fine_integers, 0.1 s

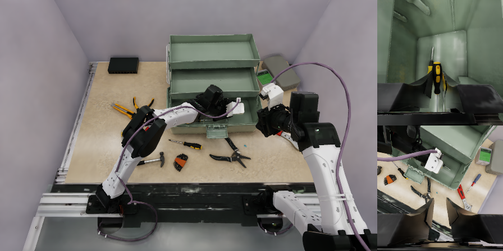R 251 -256 227, 65 33 -68, 51 -86 7, 32. L 397 -166 49, 25 -77 -58, -95 -7 -31, 26. Camera -109 12 864, 48 0 -88, 0 -100 0
25098,-25595,22714,-26385,-7737,-11820,3216,39678,-16640,4857,16875,-18403,11645,2636

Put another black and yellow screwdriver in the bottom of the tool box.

29116,-29339,21274,-28221,-5695,-10791,4256,39364,-16567,6084,16842,-18496,11552,3773
